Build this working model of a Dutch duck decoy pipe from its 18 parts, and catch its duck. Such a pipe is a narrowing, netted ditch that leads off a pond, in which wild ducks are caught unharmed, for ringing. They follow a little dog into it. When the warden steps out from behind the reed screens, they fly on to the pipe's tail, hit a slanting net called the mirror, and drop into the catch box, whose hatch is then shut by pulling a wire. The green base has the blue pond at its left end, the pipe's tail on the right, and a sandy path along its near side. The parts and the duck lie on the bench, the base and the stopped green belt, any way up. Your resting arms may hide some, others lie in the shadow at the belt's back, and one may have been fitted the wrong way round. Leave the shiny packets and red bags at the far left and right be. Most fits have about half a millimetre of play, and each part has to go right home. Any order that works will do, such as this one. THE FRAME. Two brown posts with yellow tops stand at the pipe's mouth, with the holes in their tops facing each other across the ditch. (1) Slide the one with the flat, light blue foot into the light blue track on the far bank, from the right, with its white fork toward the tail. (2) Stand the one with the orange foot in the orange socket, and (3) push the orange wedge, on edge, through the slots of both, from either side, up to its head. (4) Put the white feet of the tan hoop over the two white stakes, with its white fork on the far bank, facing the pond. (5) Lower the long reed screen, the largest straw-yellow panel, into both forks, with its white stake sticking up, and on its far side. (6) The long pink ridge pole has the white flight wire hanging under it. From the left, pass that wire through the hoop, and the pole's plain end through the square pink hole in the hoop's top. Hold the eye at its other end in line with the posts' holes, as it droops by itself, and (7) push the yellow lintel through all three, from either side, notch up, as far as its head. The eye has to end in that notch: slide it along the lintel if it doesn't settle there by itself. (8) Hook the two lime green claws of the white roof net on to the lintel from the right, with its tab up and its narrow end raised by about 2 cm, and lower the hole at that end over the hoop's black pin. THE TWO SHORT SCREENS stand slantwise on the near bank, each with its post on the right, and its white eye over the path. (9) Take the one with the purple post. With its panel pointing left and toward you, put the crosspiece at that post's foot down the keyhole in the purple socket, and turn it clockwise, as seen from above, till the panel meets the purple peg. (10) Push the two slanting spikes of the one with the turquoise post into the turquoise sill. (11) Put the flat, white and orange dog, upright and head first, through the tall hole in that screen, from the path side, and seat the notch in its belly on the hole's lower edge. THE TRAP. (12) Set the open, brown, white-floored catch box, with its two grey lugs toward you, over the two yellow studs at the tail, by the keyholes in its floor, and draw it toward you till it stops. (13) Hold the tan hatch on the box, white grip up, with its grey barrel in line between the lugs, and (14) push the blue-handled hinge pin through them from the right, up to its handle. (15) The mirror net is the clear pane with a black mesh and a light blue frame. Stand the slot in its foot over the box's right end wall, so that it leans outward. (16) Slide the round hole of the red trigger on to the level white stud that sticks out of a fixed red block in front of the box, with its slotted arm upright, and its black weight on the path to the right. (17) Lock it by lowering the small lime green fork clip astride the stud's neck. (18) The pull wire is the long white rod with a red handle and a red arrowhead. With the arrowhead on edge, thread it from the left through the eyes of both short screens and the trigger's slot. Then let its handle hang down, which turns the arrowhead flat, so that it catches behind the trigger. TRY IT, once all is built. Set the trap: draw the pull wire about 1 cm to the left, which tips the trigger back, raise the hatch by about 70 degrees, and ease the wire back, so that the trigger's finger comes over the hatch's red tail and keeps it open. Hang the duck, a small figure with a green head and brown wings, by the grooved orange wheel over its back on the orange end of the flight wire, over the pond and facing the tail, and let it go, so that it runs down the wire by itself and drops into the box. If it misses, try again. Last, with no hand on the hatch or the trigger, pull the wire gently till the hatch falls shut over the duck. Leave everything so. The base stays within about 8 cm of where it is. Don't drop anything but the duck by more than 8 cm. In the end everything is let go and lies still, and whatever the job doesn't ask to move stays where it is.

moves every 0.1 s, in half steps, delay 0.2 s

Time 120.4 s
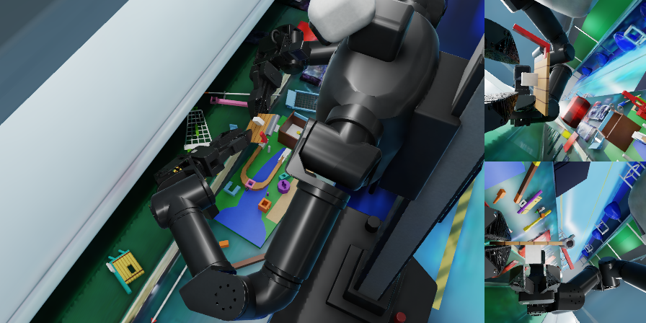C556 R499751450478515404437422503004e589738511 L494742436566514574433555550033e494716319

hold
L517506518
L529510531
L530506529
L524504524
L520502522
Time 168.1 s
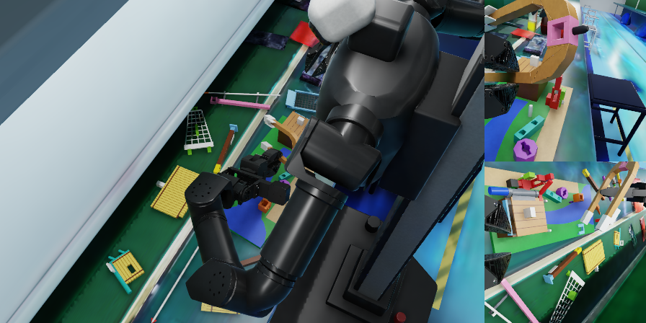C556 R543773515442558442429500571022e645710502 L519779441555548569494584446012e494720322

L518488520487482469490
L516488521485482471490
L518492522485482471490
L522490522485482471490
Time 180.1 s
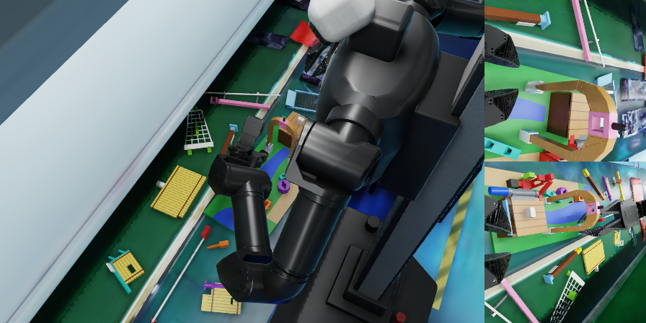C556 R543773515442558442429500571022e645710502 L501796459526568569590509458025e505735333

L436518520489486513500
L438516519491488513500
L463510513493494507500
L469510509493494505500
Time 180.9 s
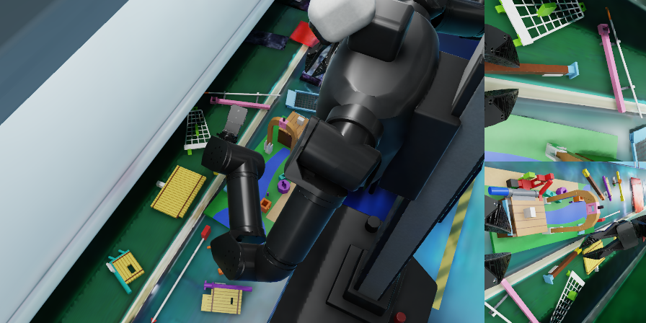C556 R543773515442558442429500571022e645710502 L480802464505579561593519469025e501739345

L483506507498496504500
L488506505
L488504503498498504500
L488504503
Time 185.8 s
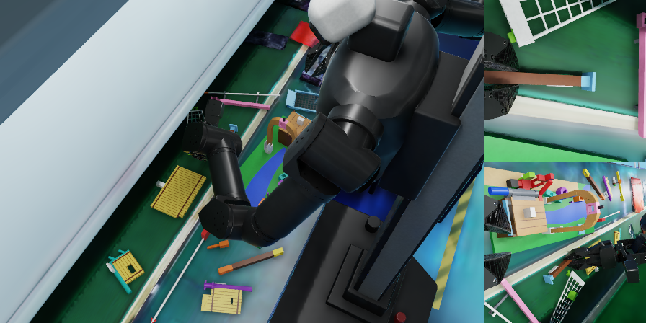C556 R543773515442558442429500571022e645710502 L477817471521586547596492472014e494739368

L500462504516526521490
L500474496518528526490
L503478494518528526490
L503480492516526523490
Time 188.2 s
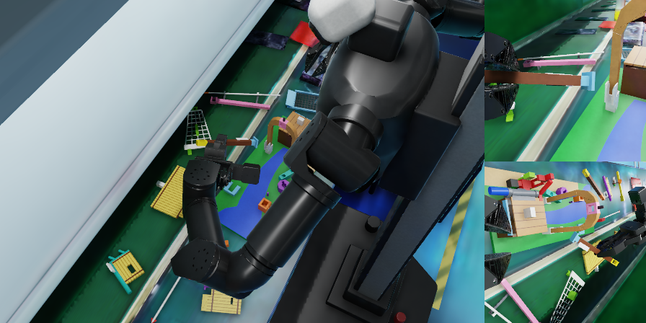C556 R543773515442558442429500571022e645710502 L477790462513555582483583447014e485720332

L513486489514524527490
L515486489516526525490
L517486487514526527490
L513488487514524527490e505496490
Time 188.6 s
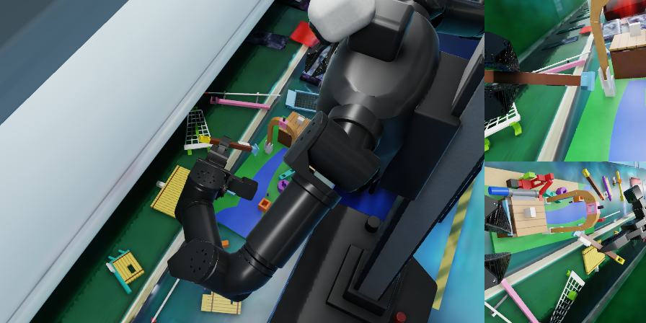C556 R543773515442558442429500571022e645710502 L479787459518549585458582461014e485717330

L517486491514524527490e507498491
L517488491514524527490
L517486491514526527490
L517490489512526527490
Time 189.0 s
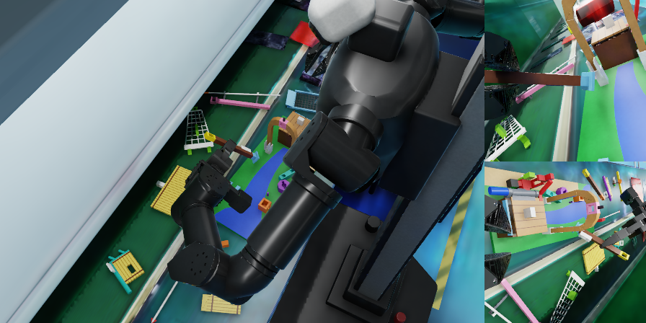C556 R543773515442558442429500571022e645710502 L482785457523546586436574478014e485716328

L517490491514526527490
L519490492514526527490
L519494490512524527490
L519494490512526527490
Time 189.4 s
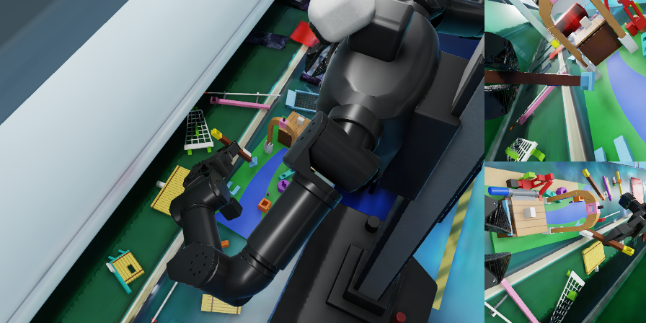C556 R543773515442558442429500571022e645710502 L484783455530543585420560498014e485714327

L519494490512526527490
L517496491512526527490
L519498490512526527490
L515502489510526527490
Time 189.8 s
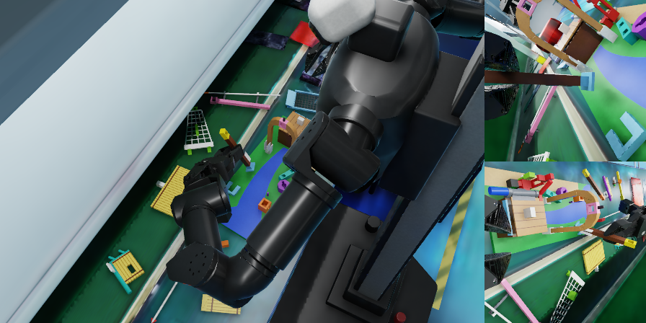C556 R543773515442558442429500571022e645710502 L488782453537543582411541518014e484713326

L513506487510526529490
L509508489510526527490
L509508489508524523490
L505506492505516516490
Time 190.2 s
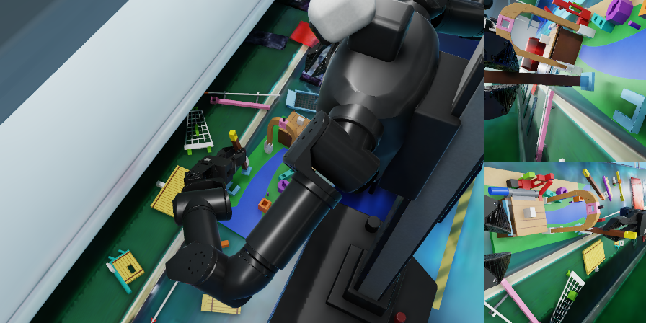C556 R543773515442558442429500571022e645710502 L490783450543545578410520538014e484713326

L505504494503514512490
L505506494503514512490
L502508496505514512490
L505508494505514512490
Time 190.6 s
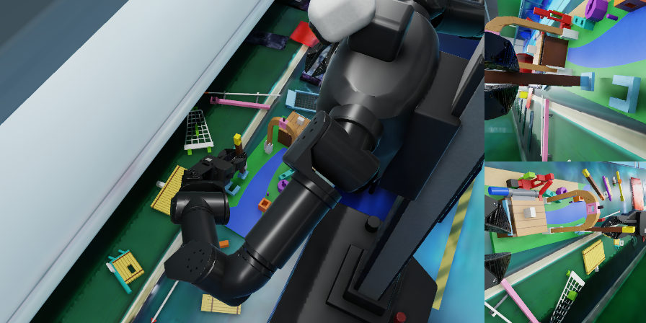C556 R543773515442558442429500571022e645710502 L491785448546549574413508549014e483713327

L504506496503508508490
L504502500
hold
hold
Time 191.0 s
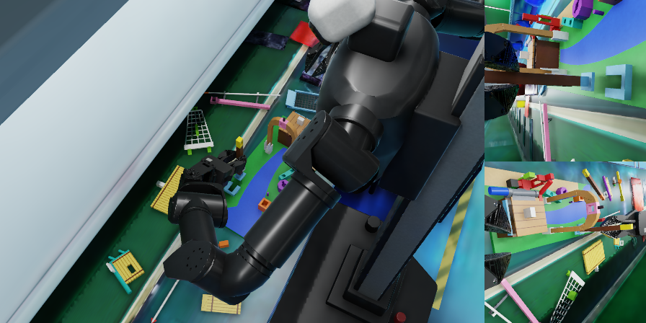C556 R543773515442558442429500571022e645710502 L491786447548550572417500555014e483713328

L504500500
L504500500
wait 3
L498508498
L496512496
L497516494498500500490
L500510496
L500508496
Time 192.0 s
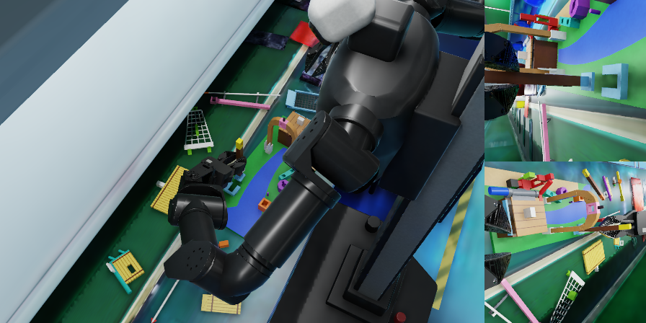C556 R543773515442558442429500571022e645710502 L491787447548550572417500555014e483714328

L498508496
L496510496498500500490
L498512496
L498510496
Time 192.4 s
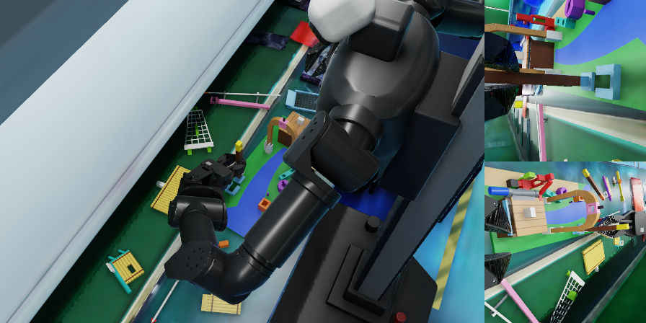C556 R543773515442558442429500571022e645710502 L490789446548551572417500555014e483714328

L498504498
L500500500
hold
hold
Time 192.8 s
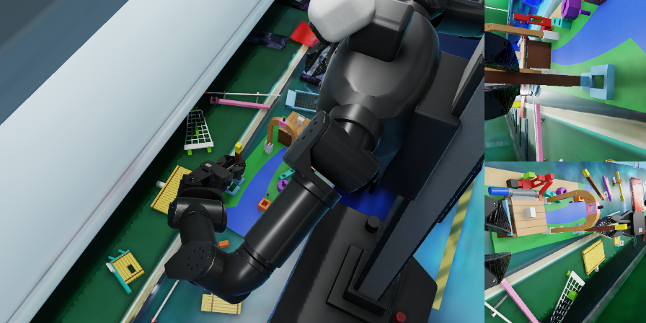C556 R543773515442558442429500571022e645710502 L490790446548551571417501556014e484715329

L498500498
L496502496
L495502492
L491502489
L489502485
L489502485
L487502485
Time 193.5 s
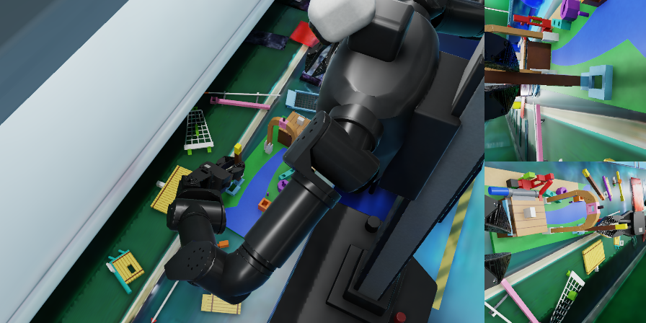C556 R543773515442558442429500571022e645710502 L490790444548551571417501556014e484714328

L487502485
L487502485
L489502485
L489502485
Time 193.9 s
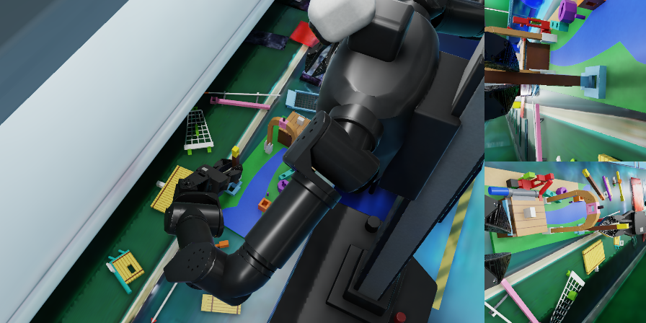C556 R543773515442558442429500571022e645710502 L488790442548551571417501556014e484714327

L489502485
L491502489
L491502489
L491502487
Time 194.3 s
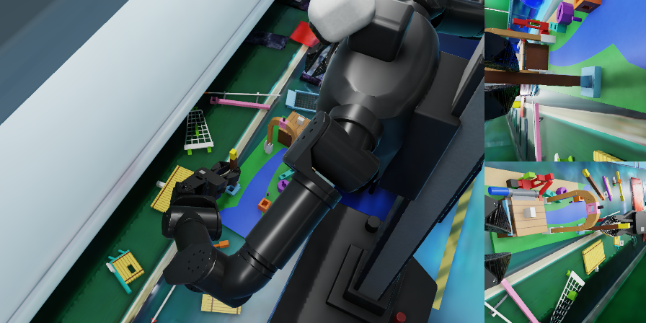C556 R543773515442558442429500571022e645710502 L486790440548551571417501556014e484713326

L491502489
L495502493
L496502496
L496502496
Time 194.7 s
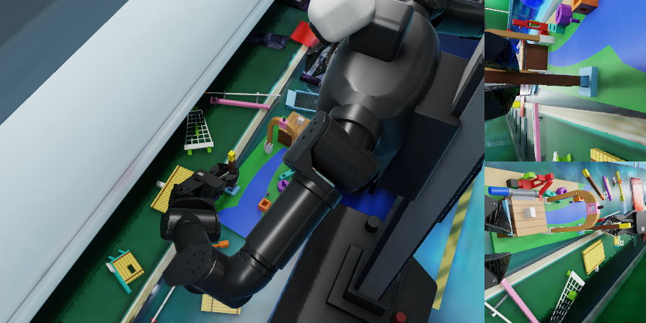C556 R543773515442558442429500571022e645710502 L485790439548551571417501556014e484712326

L496502496
L496500498
L498500498
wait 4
L500500500498500500514
L500500500500500500509
L500500502502500500506
L502498504
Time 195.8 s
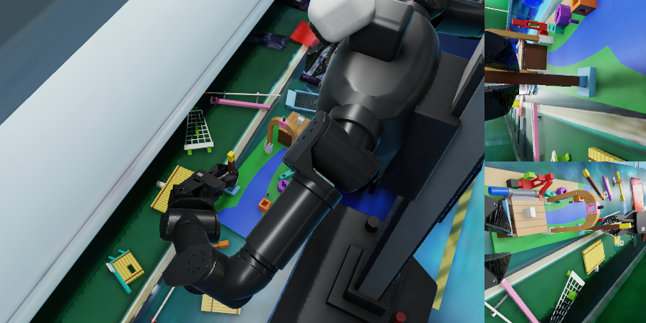C556 R543773515442558442429500571022e645710502 L485791438548551571417501555018e484712326

L504498502
L502498502
L493490487
L482480472
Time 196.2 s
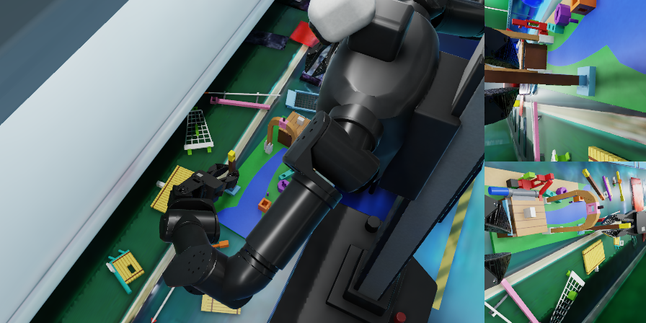C556 R543773515442558442429500571022e645710502 L485791438548551571417501555021e484712325

L473474464
L471472465
L482482480
L493492493
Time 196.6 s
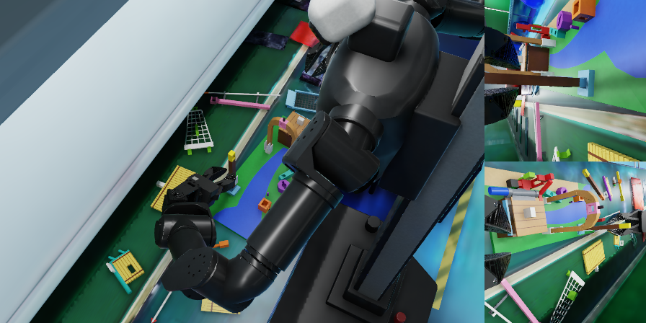C556 R543773515442558442429500571022e645710502 L482787433548551571417501556021e484709323

hold
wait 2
L490492501503494484507
L484488501507488470507
L478494498507484466506
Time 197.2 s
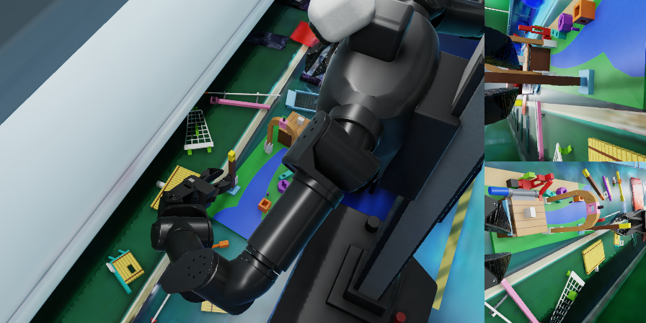C556 R543773515442558442429500571022e645710502 L480785431549549572417502555022e485708322

L480494496507484464500
L480494496507484464500
L480494496507482466500
L480494494507482466500
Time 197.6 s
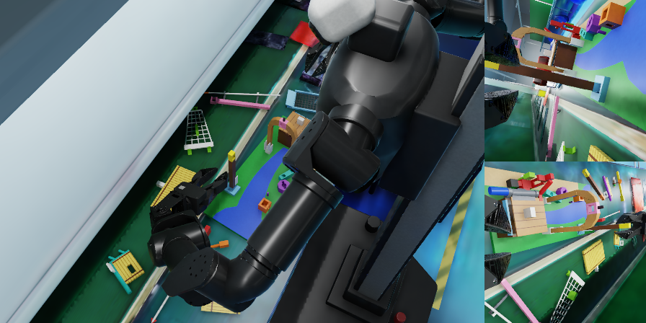C556 R543773515442558442429500571022e645710502 L476782431551532580414521547028e485712324

L483494492507484464500
L484496495505484464500
L486496495505484464500
L487496493505484464500
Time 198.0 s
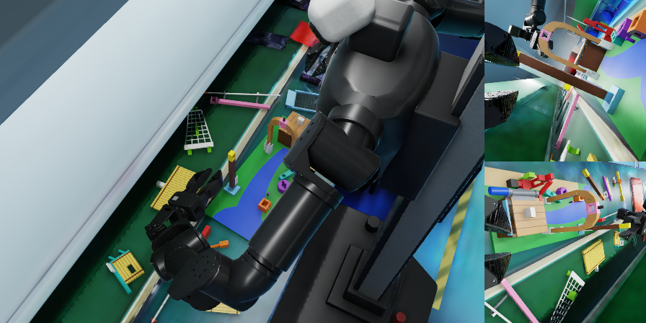C556 R543773515442558442429500571022e645710502 L473780430547515587417540538028e487715325

L487498491505484464500
L487496491505484464500
L487496491505484464500
L489498491505484466500
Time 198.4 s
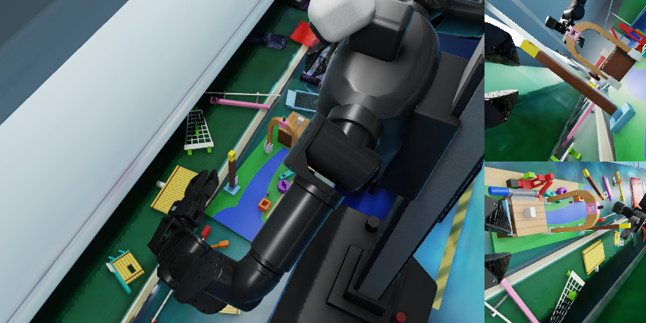C556 R543773515442558442429500571022e645710502 L469778429538500592426559531028e489718326

L489498491505484466500
L491498491503484464500
L489498491503484464500
L491498489503484464500
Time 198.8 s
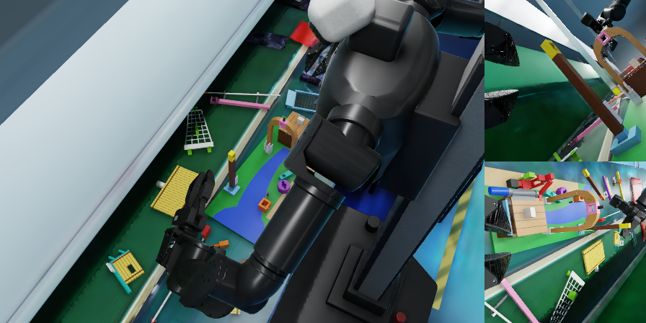C556 R543773515442558442429500571022e645710502 L466776427525488596440576525028e491720325

L491500489505484464500
L491500489503484464500e521508488
L491500491503484464500
L489498493505482464500
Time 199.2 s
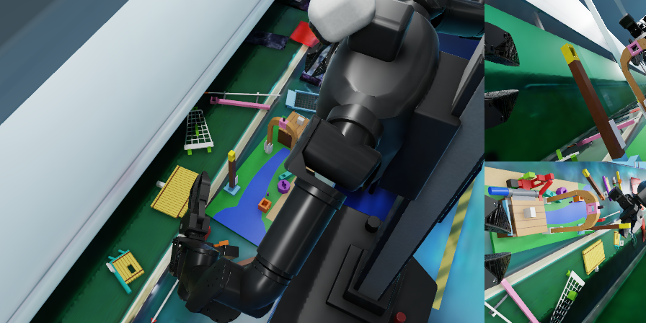C556 R543773515442558442429500571022e645710502 L464776425509481598458588521028e494720323

L489502491503482464500
L493504491503484464500
L491504491503484466500
L491504493501484466500
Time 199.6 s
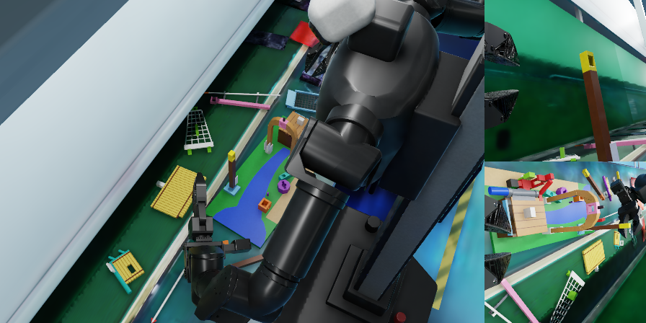C556 R543773515442558442429500571022e645710502 L461776424491478597480596520028e498721320

L493504493501484464500
L492504495503484464500
L492508495503482466500
L490508497503482466500
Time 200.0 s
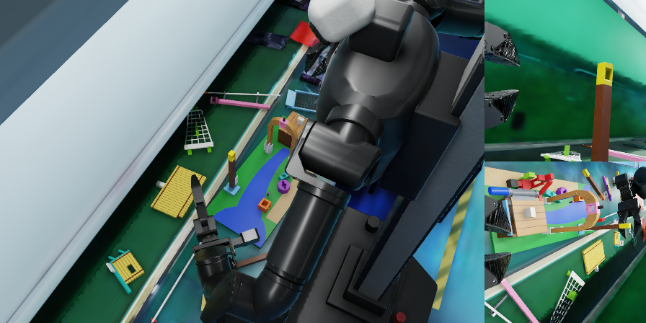C556 R543773515442558442429500571022e645710502 L458777422473481594503598520028e500719317

L490508497501482464500
L490508499501484466500
L490508499503484466500
L488510501503482466500
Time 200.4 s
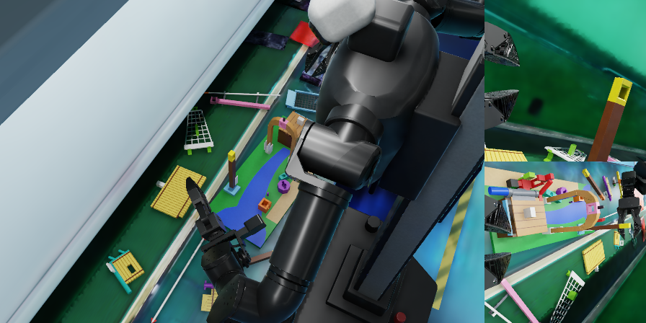C556 R543773515442558442429500571022e645710502 L455779422457489589524594524028e502718315

L488512501501482466500
L490512503501482466500
L488512505501480466500e517500491
L487512507503480466500e517504493
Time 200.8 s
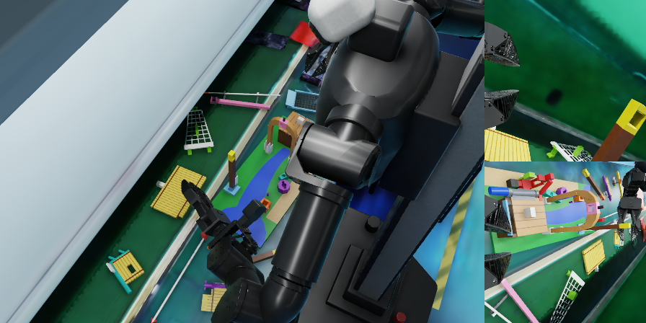C556 R543773515442558442429500571022e645710502 L451781421443501582544585529028e504717313

L485512509503480466500
L485514511503480468500
L485512513503480468500
L485514515503480468500
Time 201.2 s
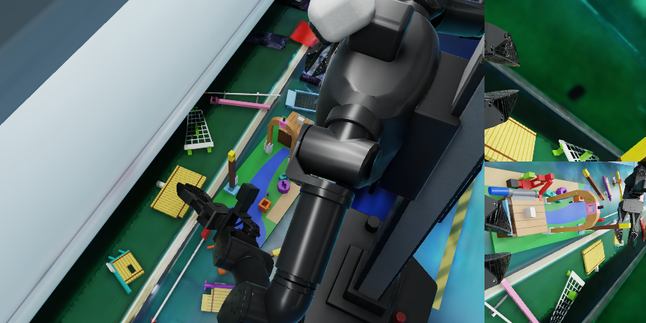C556 R543773515442558442429500571022e645710502 L448785422434516573558572537028e506717312

L482512517503480468500
L482514521503480468500
L480512522505480468500
L480512524505478470500
